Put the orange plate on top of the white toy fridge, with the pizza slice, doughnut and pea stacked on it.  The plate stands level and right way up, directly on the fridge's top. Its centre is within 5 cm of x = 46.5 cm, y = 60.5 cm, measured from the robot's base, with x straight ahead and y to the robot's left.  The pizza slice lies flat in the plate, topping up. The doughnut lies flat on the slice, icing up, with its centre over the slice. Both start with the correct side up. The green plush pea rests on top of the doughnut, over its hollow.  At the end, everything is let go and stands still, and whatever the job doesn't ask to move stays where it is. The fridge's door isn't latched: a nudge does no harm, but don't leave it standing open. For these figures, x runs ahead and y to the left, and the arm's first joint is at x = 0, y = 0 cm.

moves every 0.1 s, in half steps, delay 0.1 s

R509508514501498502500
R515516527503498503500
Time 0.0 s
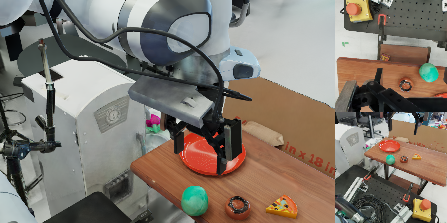C534 R513625388502600492425507565087e425525319

R533536557507496508491
R545550582511494513491
R564568614513490521484
R579580634516490524491
R592592649517488528485
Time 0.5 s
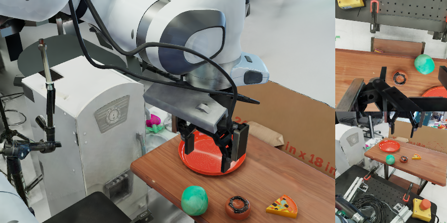C534 R519633400498600499422499563068e437523329

R599598657516488529492
R602602660516488529485
R605602662515488527491
R605602664517486526484
R605602664519486525491
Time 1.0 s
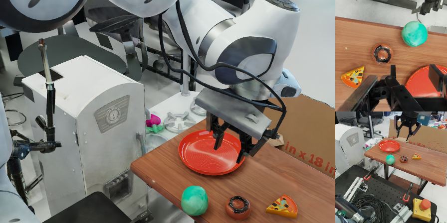C534 R535650427482598510420480556049e465528353

R600598661519486525485
R593596657517486528492
R583582639517488526488
R575572623516490524494
R559552592512492519494
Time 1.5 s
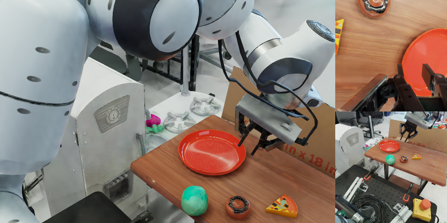C534 R549667452469594517420465548028e487545372

R546534569511492515500
R527516546508494512500
R516504529507496508500
R506496517504498507500
R501494510504498507500
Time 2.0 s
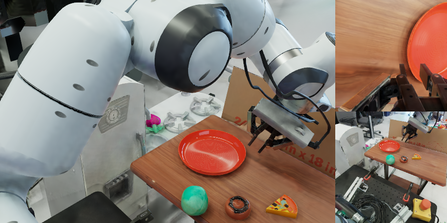C534 R555672459466592519420461545026e495556377

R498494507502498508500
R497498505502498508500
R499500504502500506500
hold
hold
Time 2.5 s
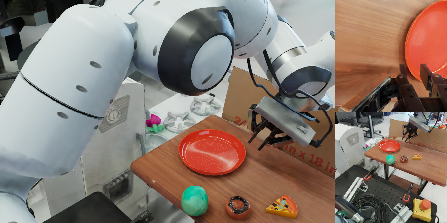C534 R555671460463591520421458545026e496557378

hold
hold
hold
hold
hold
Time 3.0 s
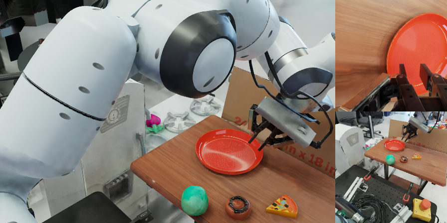C534 R555671461463590520421457544026e497558378

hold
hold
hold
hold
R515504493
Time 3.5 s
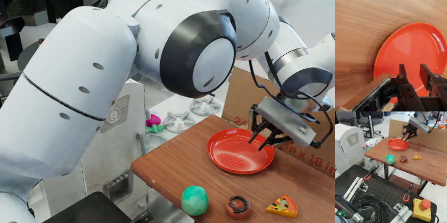C534 R555671461463590520421457544026e497559378

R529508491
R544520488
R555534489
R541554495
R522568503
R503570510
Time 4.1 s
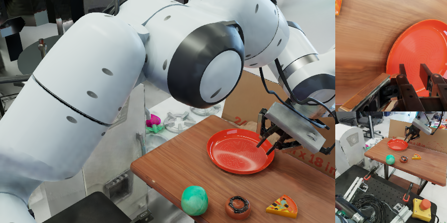C534 R561676459462590521422456545026e500562378

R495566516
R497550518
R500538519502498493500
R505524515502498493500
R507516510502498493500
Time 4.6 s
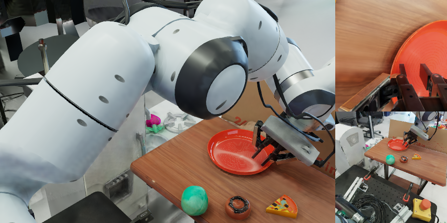C534 R558684460461590520422456544026e502567379

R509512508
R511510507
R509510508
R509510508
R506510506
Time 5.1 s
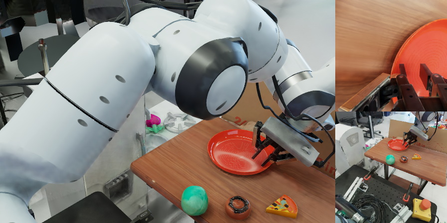C534 R559684460462590521421456544026e502567380

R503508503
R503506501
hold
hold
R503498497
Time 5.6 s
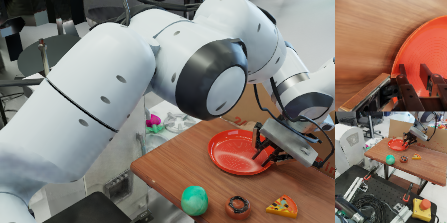C534 R560685461463590521421457544026e502568380

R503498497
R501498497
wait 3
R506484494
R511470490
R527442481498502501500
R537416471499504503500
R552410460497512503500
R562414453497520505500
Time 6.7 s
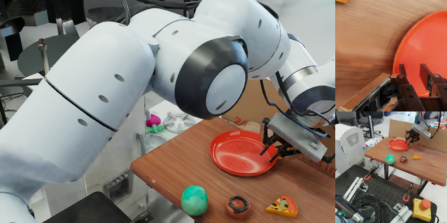C534 R566678459465591522420459544026e502567379

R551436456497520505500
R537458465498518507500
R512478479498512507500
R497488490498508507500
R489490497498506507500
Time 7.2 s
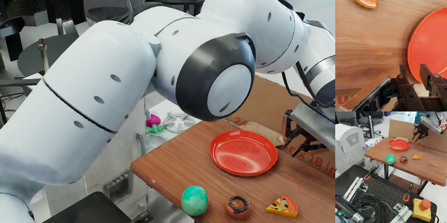C534 R575670454467591524424459551026e503565375

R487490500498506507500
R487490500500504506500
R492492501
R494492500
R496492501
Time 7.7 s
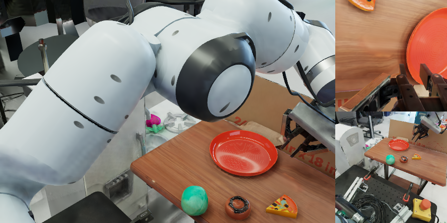C534 R574670454466591524426458552026e503565375

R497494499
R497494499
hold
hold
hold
